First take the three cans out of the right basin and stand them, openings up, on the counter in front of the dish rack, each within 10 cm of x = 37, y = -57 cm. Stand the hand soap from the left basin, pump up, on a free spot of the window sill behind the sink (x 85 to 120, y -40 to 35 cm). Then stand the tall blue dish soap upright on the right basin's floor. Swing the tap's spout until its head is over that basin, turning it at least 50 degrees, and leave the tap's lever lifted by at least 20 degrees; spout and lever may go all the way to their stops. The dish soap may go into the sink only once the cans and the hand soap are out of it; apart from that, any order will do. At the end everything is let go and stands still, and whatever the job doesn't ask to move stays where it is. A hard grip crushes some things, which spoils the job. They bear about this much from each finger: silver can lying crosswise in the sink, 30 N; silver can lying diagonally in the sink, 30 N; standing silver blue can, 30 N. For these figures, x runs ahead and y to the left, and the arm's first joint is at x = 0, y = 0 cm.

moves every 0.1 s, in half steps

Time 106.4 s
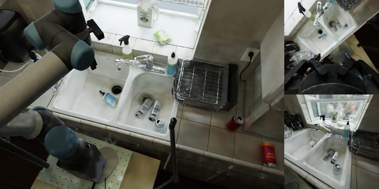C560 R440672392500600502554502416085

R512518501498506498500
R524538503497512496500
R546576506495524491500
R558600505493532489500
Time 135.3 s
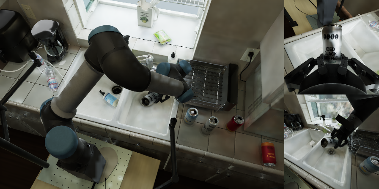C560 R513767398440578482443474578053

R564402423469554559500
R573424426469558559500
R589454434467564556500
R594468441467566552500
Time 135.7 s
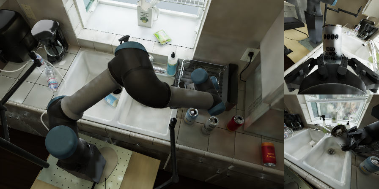C560 R527753385412548498486478597053

R594482443468570549500
R587486444468572547500
R573494442473576539500
R564500441476580535500
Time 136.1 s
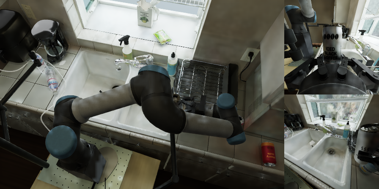C560 R542751375409525534535500594053

R556514440485584526500
R555524444491586523500
R559532447505588513500
R565532449513590506500
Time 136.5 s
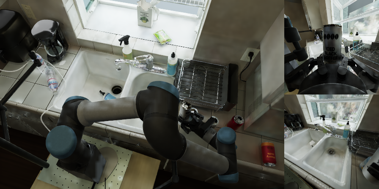C560 R552755365438516577578510561053

R574536453521588496500
R582538456523586493500
R579552465521574492500
R572566472519564492500
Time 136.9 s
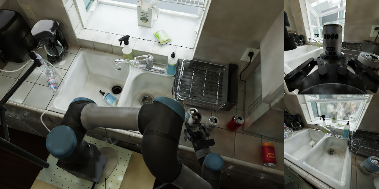C560 R566763358485505599599501515053

R548582486511538495500
R529588491506522497500
R510578497502506500500
R504566498
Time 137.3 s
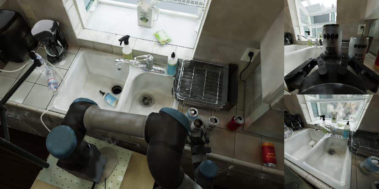C560 R571777357499501600600499501053

R502544498
R500534500
R500518498
R500510500
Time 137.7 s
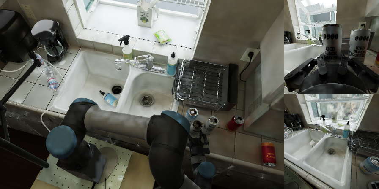C560 R571782357499501600600499501053

R500504498
R500504500
R500504498
R500504500
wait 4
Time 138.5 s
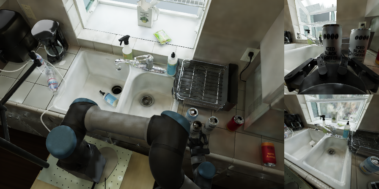C560 R571782357499501600600499501053

R500500498500500500532
R500500498500500500532
R501494478500500500531
R501488460500500500518
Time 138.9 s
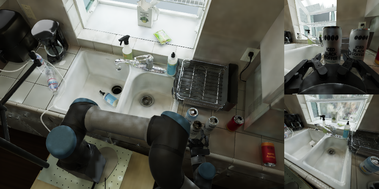C560 R571782355499501600600499501082

R501474426500500498505
R501462405
R499446409503494492500
R497436427504490486500
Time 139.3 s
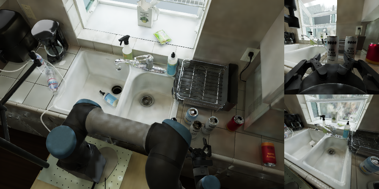C560 R571776340497500600600497503085

R489408471512478471500
R482388500515470461500
R470372547520458452500
R461372572520452450500
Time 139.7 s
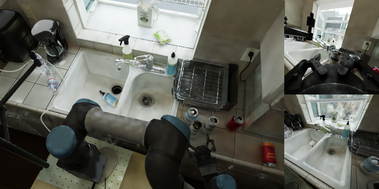C560 R567757342476493597594472521085

R450380597522444448500
R445390604520442448500
R438418613524436449500
R434438617526434451500
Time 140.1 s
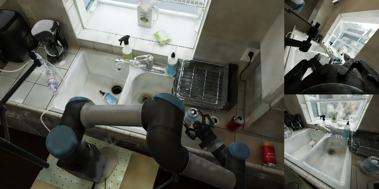C560 R556739361439494579566440546085

R426474616532430451500
R420494609536430454500
R414516594540430454500
R410526582544432455500
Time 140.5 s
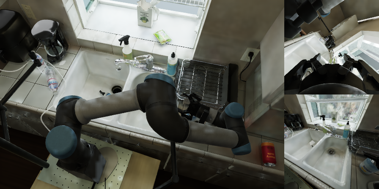C560 R541739380410502544521415548085

R398532564548436453500
R389532553552438454500
R380528540556440456500
R379526534557438461500
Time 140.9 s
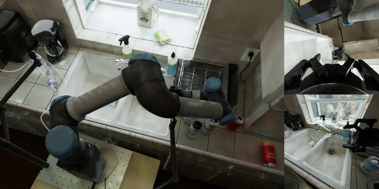C560 R521746390403521510481403517085

R380526528560436467500
R384526526560436471500
R386532523561434477500
R387536519561432481500
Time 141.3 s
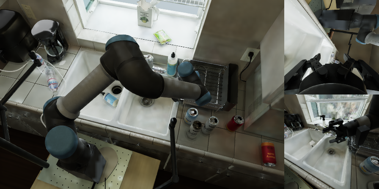C560 R499753395410539482467411469085

R391544515560430487500
R392548513559428493500
R396552514557426497500
R398554514554424501500
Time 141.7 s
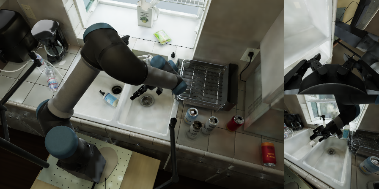C560 R480762397425554461489432427085

R404556515550422502500
R406556515548420504500
R409556519546420504500
R411558521544418505500
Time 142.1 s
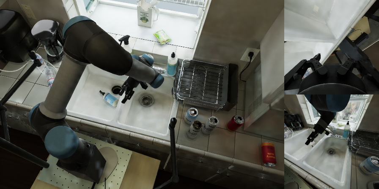C560 R462774400447567447532457415085

R412560526540416505500
R416560528538414505500
R418560532534414504500
R419564537532412506500
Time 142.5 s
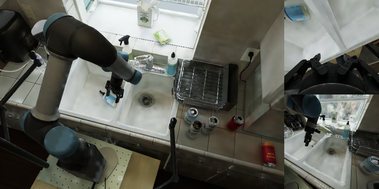C560 R447785406476579443574477437085

R422566545528412503500
R425568551526410503500
R436572563522410501500
R445576572520410500500
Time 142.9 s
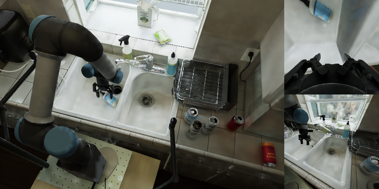C560 R434798417506588452598486485085

R454580581518410498500
R457582587517410496500
R463588592515408494500
R464590594515408492500
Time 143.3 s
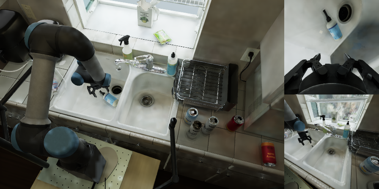C560 R427814433530591473590482540085

R475598588513416492500
R482602580511424491500
R503602555507448493500
R516598534505466495500
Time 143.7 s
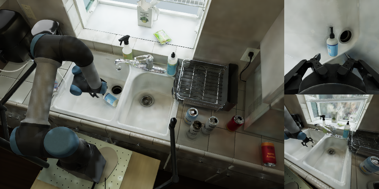C560 R425832446542591495564474572085

R525576513502486498500
R523558507500492500500
R514528502
R506512501
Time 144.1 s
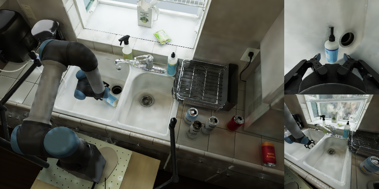C560 R428842447542591498560474576085

hold
hold
R510516497
R521534492502502500500
R529554491
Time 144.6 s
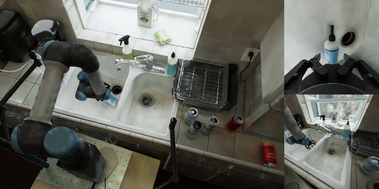C560 R430846447542591498560473575085

R531560494
R529558497
R525550497
R514528498500502500460
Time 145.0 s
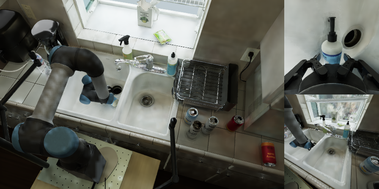C560 R435855446542591498561473575084

R506512499500502500460
R500502500500500500460
R500500502500500500472
R498494498500500500481
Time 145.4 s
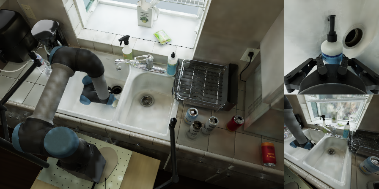C560 R435856445542591498561473575057

R500498502500500500483
R500474502500500500483
R500452502500500500483
R502414504
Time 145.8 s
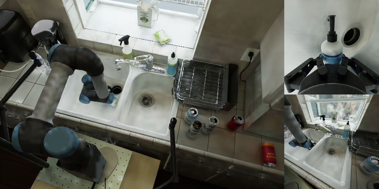C560 R435851445542591497561474575057

R502396504
R500402504
R500424504
R500460504
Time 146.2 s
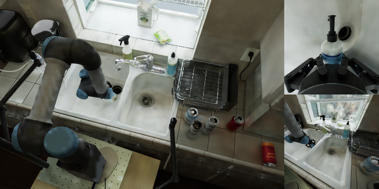C560 R435836445542591497561474575057

R502480502
R502496502
R500496502
R500496504
R500496504
R502496502
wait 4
R500478502
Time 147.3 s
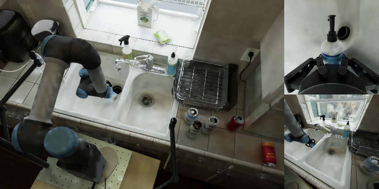C560 R435834446542591498561474575057

R500458504
R498422518510506499490
R496402532518512498490
R495382560535522496490
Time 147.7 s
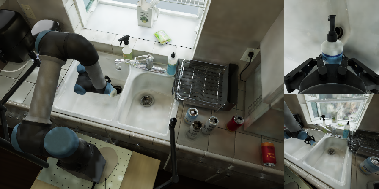C560 R435820450543590503564467569057

R492378580543526495490
R490378596553532496490
R490380600555532497490
R493384604559534497490
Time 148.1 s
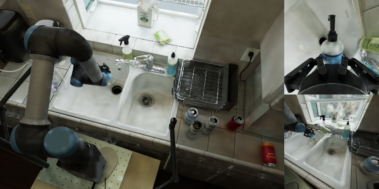C560 R434798467548585522574448541057

R493384606561534497490
R495386606563534499490
R493384608562532501490
R495384608562532503490
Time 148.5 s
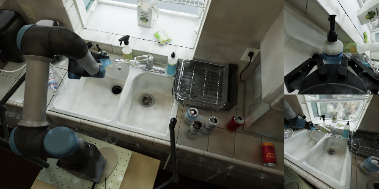C560 R433777486555572542579439502057

R495384610564532506490
R495386612566532508490
R494392614565532510490
R495408622567534516490
